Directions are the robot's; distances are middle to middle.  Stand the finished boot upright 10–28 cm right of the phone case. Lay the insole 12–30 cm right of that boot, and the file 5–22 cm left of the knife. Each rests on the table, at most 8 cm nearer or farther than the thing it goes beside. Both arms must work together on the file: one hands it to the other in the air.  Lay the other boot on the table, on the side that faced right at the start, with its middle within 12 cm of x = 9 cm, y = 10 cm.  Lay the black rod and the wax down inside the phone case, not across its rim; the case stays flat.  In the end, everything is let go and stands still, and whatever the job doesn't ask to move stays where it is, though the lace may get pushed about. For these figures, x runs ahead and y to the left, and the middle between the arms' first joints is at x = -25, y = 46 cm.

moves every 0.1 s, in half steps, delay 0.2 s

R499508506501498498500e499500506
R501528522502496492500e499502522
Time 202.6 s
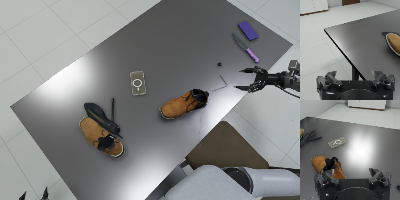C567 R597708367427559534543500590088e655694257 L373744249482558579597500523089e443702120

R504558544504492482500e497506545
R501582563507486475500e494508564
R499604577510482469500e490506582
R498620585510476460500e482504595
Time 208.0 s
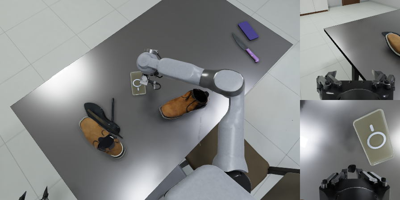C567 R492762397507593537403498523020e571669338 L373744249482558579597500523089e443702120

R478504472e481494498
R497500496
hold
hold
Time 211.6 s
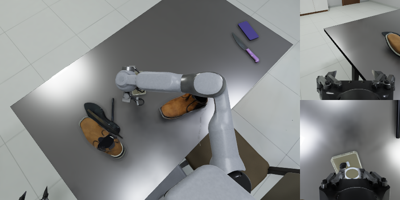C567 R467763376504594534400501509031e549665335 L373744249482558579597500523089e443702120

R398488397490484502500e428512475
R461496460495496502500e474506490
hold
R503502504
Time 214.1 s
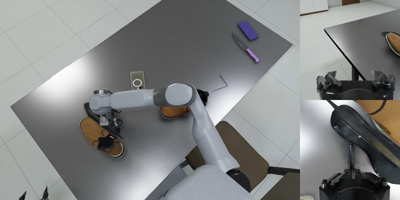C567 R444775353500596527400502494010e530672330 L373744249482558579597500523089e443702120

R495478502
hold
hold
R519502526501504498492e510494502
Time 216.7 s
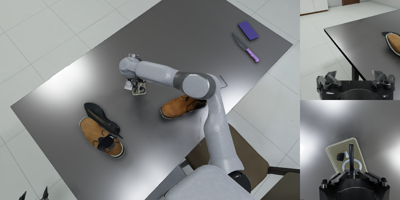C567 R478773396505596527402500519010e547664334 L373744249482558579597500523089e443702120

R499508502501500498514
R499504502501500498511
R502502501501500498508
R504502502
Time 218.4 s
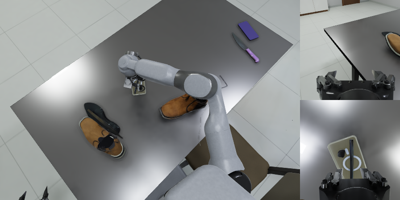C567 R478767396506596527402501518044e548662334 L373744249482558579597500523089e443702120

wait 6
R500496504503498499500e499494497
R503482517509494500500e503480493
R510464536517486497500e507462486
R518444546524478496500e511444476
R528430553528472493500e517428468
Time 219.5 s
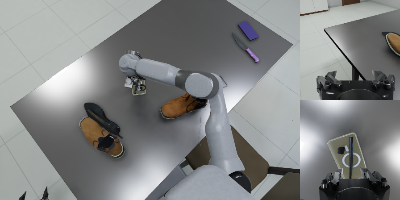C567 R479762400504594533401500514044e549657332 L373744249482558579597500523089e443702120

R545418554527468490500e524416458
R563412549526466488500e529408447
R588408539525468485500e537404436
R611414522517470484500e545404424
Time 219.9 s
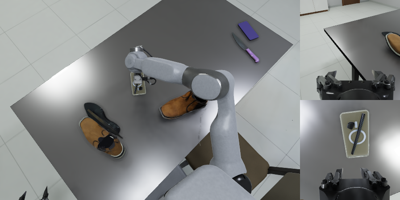C567 R486746411498586551401504491044e554642324 L373744249482558579597500523089e443702120

R639422501509474482500e552408414
R663430482503480484500e558412406
R678446456495486487500e563422399
R689462428486494491500e565434394
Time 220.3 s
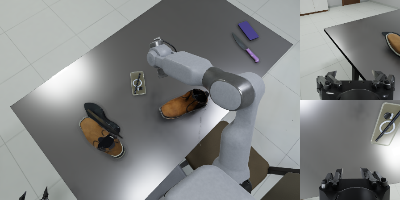C567 R512729413496582557406515471044e565623307 L373744249482558579597500523089e443702120

R685478403481500498500e566446392
R672492384477504502500e566458392
R652504366474506508500e564470397
R625512362474508512500e561480403
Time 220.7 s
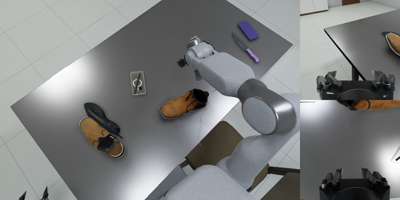C567 R549723394496589545407513466044e578612286 L373744249482558579597500523089e443702120

R595518364474510517500e554490413
R567520377478510518500e547496425
R547516396483508518500e538500438
R528512422487506514500e526502455
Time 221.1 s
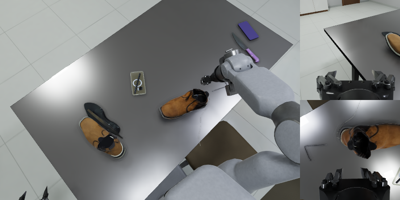C567 R569726366487595529405496470044e590609269 L373744249482558579597500523089e443702120

R515508454492504507500e515502474
R506502483e504500491
R504500495
R504500500
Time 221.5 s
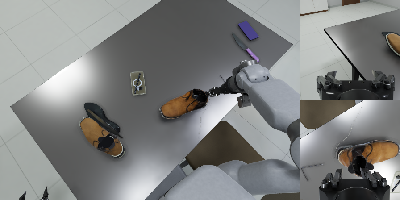C567 R572728355481595523405487473044e594609261 L373744249482558579597500523089e443702120

R504500500
R504498502
R504498502
R504500502
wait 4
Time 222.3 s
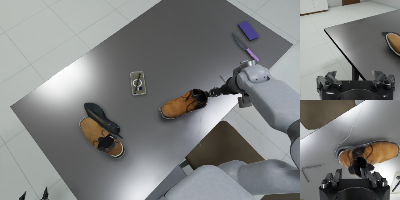C567 R572728355481595523404487473044e594609262 L373744249482558579597500523089e443702120

R496512503
R495524506
R490540506
R486550507e467498546
R485552504e464498549
R492550503
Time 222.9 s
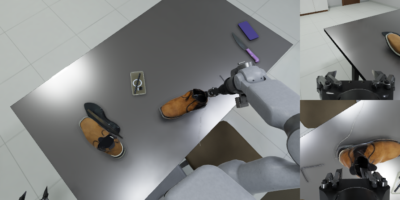C567 R570734358480595524405487473044e592609267 L373744249482558579597500523089e443702120

R494538504
R493526501
R494512499500498500460
R495504497500498500460e489498506
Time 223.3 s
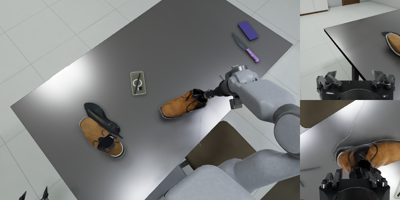C567 R570742359481595524404488474044e589609274 L373744249482558579597500523089e443702120

R497502496499498502469e489498504
R499502497497500501481
R498502499497502501481
R497502496500500500481
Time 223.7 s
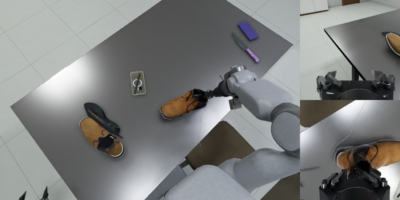C567 R569742359481595524405488473021e587609275 L373744249482558579597500523089e443702120

R497494496
R497484496
R498470499
R497460507
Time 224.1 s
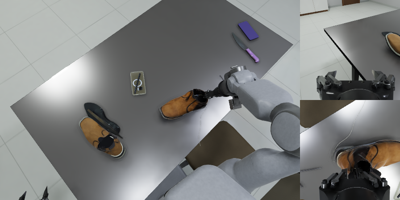C567 R570742358481596522405488473021e587609274 L373744249482558579597500523089e443702120

R499456513
R498456510
R498470510
R498484510e486496496
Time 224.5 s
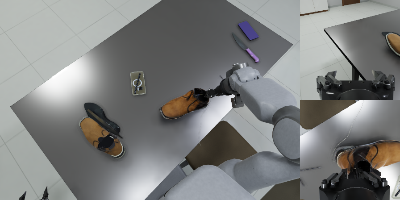C567 R570735358481596522405488473021e586608270 L373744249482558579597500523089e443702120

R497490507e488498501
R498492508
R498494508
R501494507
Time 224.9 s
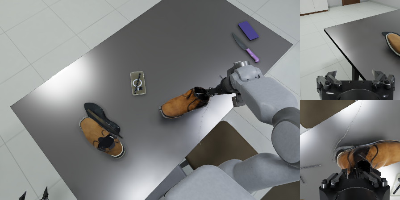C567 R569734358481596523405487472021e585607269 L373744249482558579597500523089e443702120

R500494504
R498496504
R498498504
hold
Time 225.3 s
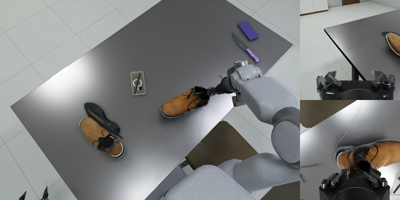C567 R569733359481595523405488473021e585607269 L373744249482558579597500523089e443702120

hold
hold
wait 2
R489500510500510500490 L513500506503504499500
R479500521500520500490 L527498513505506498500
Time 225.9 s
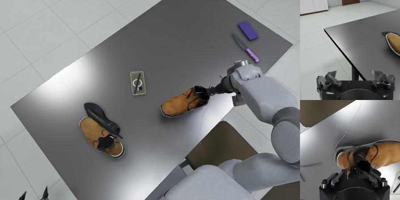C567 R569733359481595523405488473021e582607270 L373744249482558579597500523089e443702119

R472500531499526497490 L543500520509508495500
R467502537499534497490 L552498525511512494500e504476495
R463502540499534497490e445504527 L556498526510514494500e502470496
R463504540499534497490e461506526 L555502524507512494500
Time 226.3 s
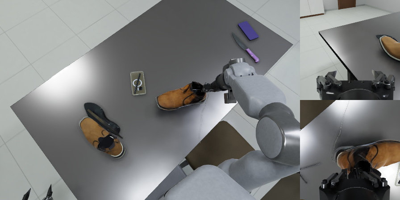C567 R563733365485595527401486494021e572607273 L380743254488553584599496517089e444702119

R459502540500534500490 L556498526511512496500
R461500541501534498490 L557500525511512496500
R464500543500534496490e451512525 L557500525510512494500
R465502541499534497490e473514529 L556498526510514494500e495492502
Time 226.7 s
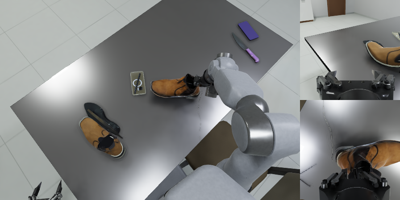C567 R555734374493595530403486521021e560609279 L391743259497547588599493508089e444699119

R458500542500534500490 L556498526511514496500
R459498545501534498490 L557500525509512495500
R461498546502534496490e484518534 L559500525510512494500
R463500547501534498490e509516542 L558498527511514494500
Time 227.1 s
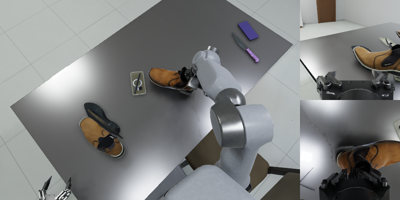C567 R547734382501596529413487547021e550612285 L401742264506541591599489498089e443698119

R458508542499532502490 L558500527510514494500
R458514542500528500490 L556498526510514494500
R472530531501514498490e513522548 L558496527511514494500
R480540524e537518548 L557498525511512496500
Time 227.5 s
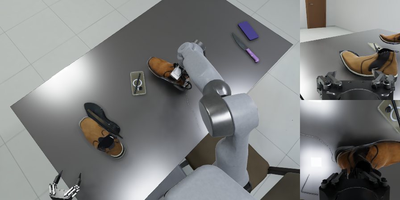C567 R539737390509596528427487567021e547616293 L412741269516533593598486488089e441698120

R490536506 L559500525509512495500
R496522500 L556498526510512494500
R499508502501500498525e542502518 L556498526511514494500
R500506500500500500524e556502522 L554498526511512496500
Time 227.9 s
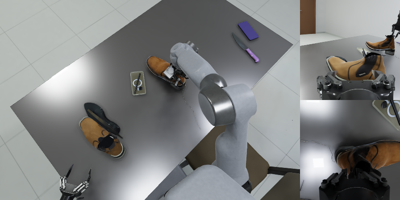C567 R537742393510595528428487568021e551619300 L424741275525525594596484478089e436698123

R496486489499500502520 L555498524509512495500
R497466483498500499506 L557498525510514494500
R497452479e543484483 L546502528507510494500
R498450481e555486486 L533504529504506497500
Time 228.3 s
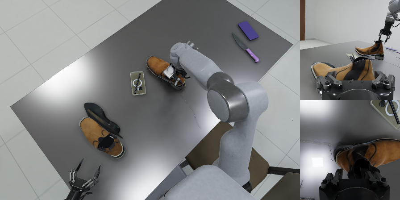C567 R536739393510595529428487568044e558618300 L435740280534516592593483468089e430696127

R494456484 L527502524
R496478489 L516500514503502499500
R500482491 L506500505
R501480489e533500500 L502502501
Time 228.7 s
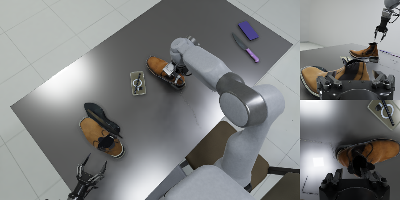C567 R535730391510595529428486568044e564616297 L440740284537513592592483465089e424695132

R499476493e539500501
R499484493
R501488494
R503490495
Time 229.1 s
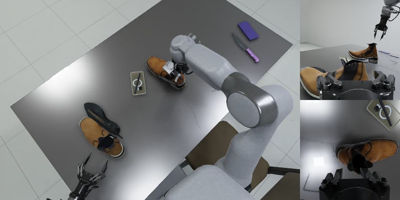C567 R535726390510595529428487568044e568616297 L440740284537513592592483465089e424695133

R503492493e521502503
R502492492e525502503
R501492494
R501494494
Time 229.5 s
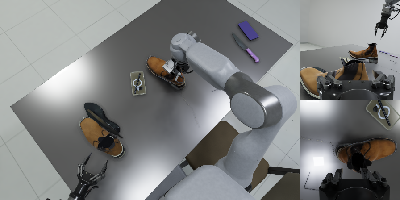C567 R535724390510595529428487568044e570615296 L440740284537513592592483465089e424695133

R503498495
R503502495
R503504495
R503504495
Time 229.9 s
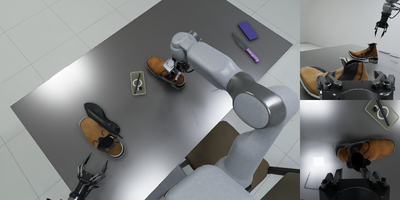C567 R535722390510595529428487568044e571615296 L440740284537513592592483465089e424695133

R503504495
R503504495
R502504496
hold
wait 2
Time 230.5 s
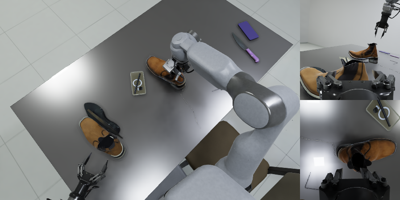C567 R535723389510595529428487568044e571615296 L440740284537513592592483465089e422695134

L505502513
L509504524
L518506537
L522506543498504499500
L523508544
L516508545
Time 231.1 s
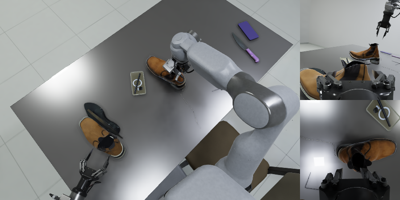C567 R535723389510595528428487568044e571615296 L443741291538513592592482465089e417693140

L519510544
L521510541
L515510529
L509506522
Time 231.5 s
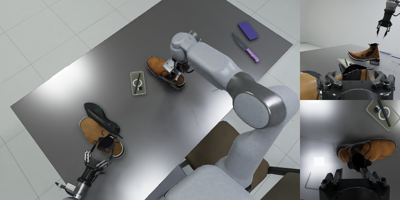C567 R535723389510595528428487568044e571615296 L447742301538513591592482464089e409690151

L501504512500498500460
L498502504500498500460
L497502501500500500460
L497502501500500500460
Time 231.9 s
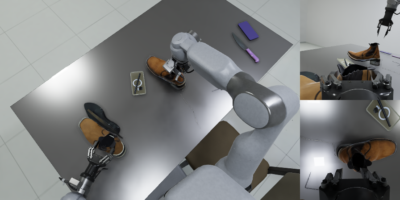C567 R535723389510595528428487568044e571615296 L448743303538513591592482464078e406689156

L498502499500500500460
L498502499500500500460
L497492501
L497482501
L500468500
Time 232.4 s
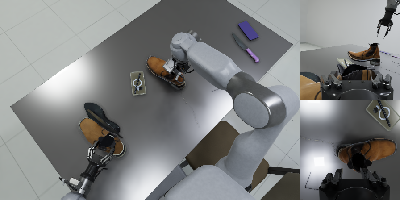C567 R535723389510595528428487568044e571615296 L448743303538513591592482464078e406689155

L502456501
L505446503
L505438504
L505456503
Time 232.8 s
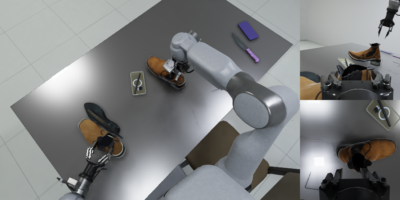C567 R535723389510595528428487568044e571615296 L447738303538515591592481465077e408689152

L505474503
L506486501
L504486502
L504486502
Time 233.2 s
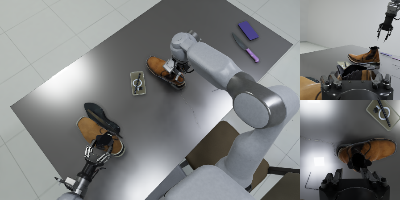C567 R535723389510595528428487568044e571615296 L447734303538515591592482465077e409690151

L504486502
L504488502
L502492501
L502496501
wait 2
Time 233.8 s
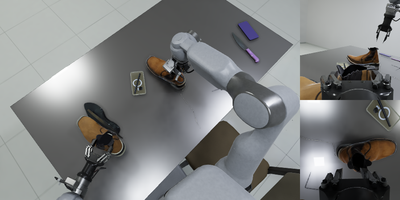C567 R535723389510595528428487568044e571615296 L448733303538514591592482464077e409690151

hold
L515498501496508505490
L529498500492516507490
L545496503490524513490
L550498506488530516490
L555496506487532518490
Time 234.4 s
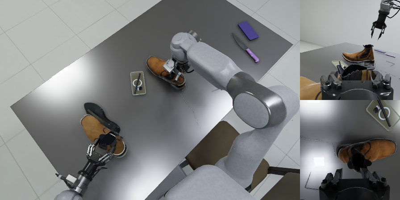C567 R535723389510595528428487568044e571615296 L454733303547521586588484456077e407688154

L552498507489530519490
L553498505491530520490
L554502503489530519490
L551504504491530520490
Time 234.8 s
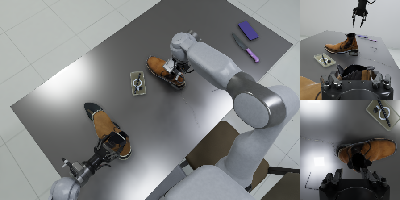C567 R535723389510595528428487568044e571615296 L466733304562535571577491437077e403683165

L551504504492530523490
L551506504492530523490
L553504505494530522490
L551508504496530522490
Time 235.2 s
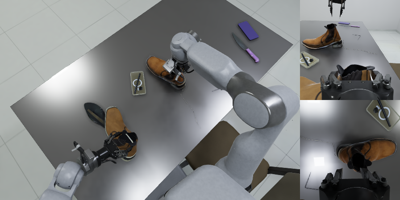C567 R535723389510595528428487568044e571615296 L478734303570549552561497421077e400675180

L549510503495530524490
L548510505497528525490
L548510505500528524490
L547512504501530522490
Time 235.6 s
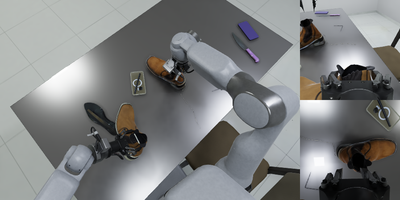C567 R535723389510595528428487568044e571615296 L490735303570562535542503409077e400666198

L547514504501530522490
L545514508502528523490
L545514508504530524490
L545516508507530523490
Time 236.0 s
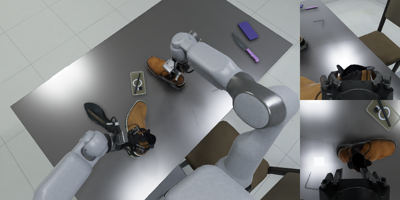C567 R535723389510595528428487568044e571615296 L501738303566573519519509402077e405658214

L544516510508528521490
L542518509508528521490
L541520511509528522490
L542520513512528521490
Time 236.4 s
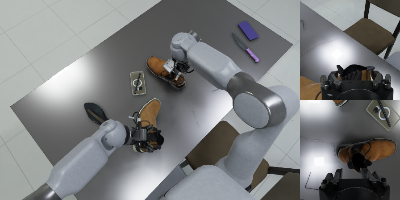C567 R535723389510595528428487568044e571615296 L511742303556582509494515401077e414652230

L541522512512530521490
L540524514513530519490
L539526516514528518490
L538528518516528517490
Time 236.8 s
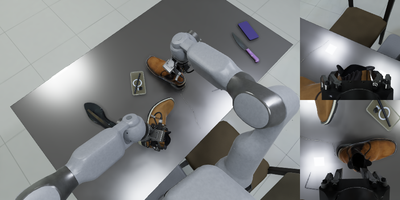C567 R535723389510595528428487568044e571615296 L520747303545589505469521407077e424647242

L539530521518528517490e542510553
L540532523517528515490e537520553
L543536520516526512490
L538538522516524512490
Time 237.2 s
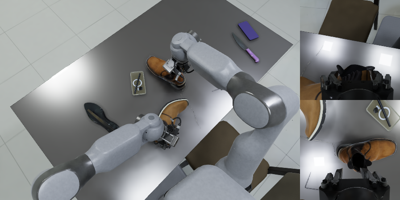C567 R535723389510595528428487568044e571615296 L528753306535594507446526420077e435647252

L534538522516524512490
L516530518510512507490e506538529
L504522511e482548520
L500516509
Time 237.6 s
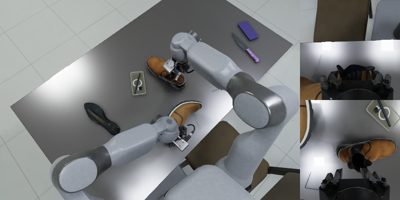C567 R535723389510595528428487568044e571615296 L535760308528595511431528433077e442649260

L498518510
L496514509502496501514e488526507
L493510510502496501511e489522506
L496504505500498500510
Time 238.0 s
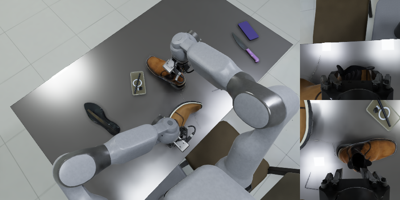C567 R535723389510595528428487568044e571615296 L535763309529595511431529433078e440655262

L496506503
L496506505
L494506504
L495506502
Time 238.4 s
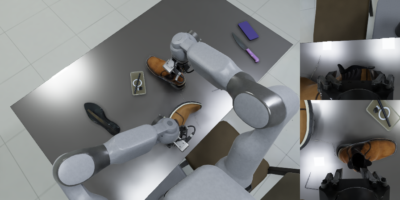C567 R535723389510595528428487568044e571615296 L535763309529595511431529433087e439656262

L489482499
L485456495
L480424495
L476410491e462482458
